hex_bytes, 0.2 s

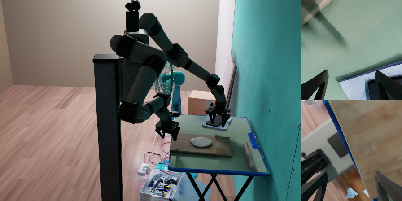R 95 785 1595, 16 96 23, 85 -2 -53, 66. L 377 786 1775, -7 99 -7, -71 0 70, 66. Base. Camera 835, 0 34 94, 100 0 0

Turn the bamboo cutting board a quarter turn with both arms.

80080080080080080043280080080080080080043181E7CF7C1
